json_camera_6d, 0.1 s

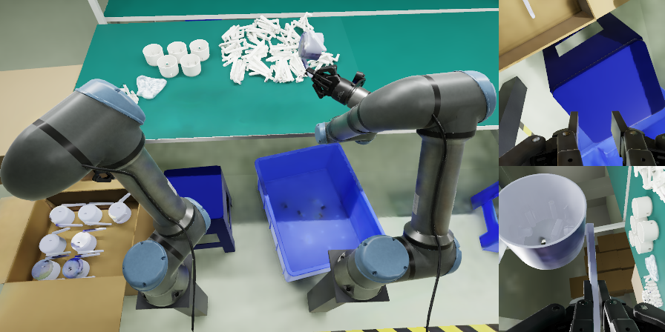R 209 -327 1050, -77 -56 30, -14 61 78, 7. L -485 32 1141, 35 45 82, 38 -87 32, 32. Camera 1005, -1 -52 -86
{"right": {"position": [0.209, -0.327, 1.050], "rotation": [0.622, -0.560, 0.547, -0.139, 0.609, 0.781], "gripper": 0.007}, "left": {"position": [-0.485, 0.032, 1.141], "rotation": [-0.857, -0.206, 0.473, 0.383, -0.868, 0.315], "gripper": 0.032}}

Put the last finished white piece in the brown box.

{"right": {"position": [0.182, -0.332, 1.030], "rotation": [0.547, -0.490, 0.679, -0.296, 0.645, 0.704], "gripper": 0.000}, "left": {"position": [-0.465, 0.009, 1.121], "rotation": [-0.826, -0.235, 0.512, 0.418, -0.866, 0.276], "gripper": 0.032}}
